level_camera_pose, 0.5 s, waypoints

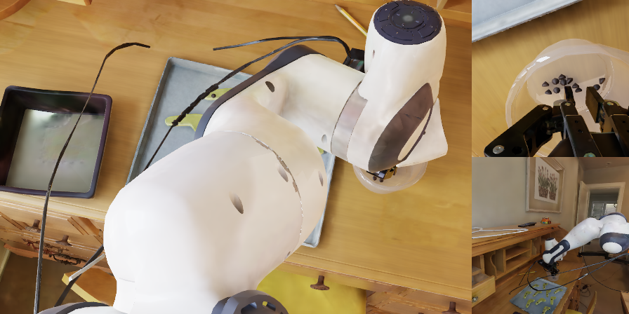R 246 827 314, 20 98 -9, 54 -3 84, 16. Camera 843, 0 93 36, 100 0 0
R562707329520598491554497584016

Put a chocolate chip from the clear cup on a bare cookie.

R561707328520598491553497585000
